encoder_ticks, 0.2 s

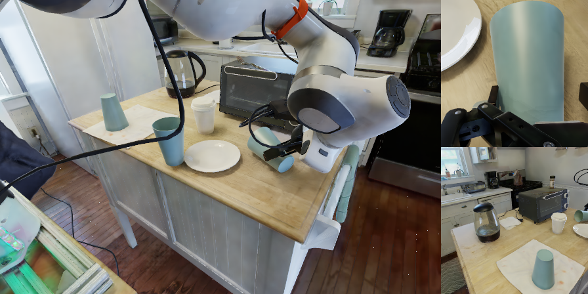R joints -45 54 -6 -76 47 103 48, 551 -399 34, 34 61 -72, 87 -49 0, 88. Camera 11 -564 405, 70 47 -53, 54 -84 -3
1531,2664,1978,1186,2584,3221,2589,88

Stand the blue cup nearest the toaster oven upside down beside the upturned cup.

1532,2660,1977,1180,2584,3223,2588,88
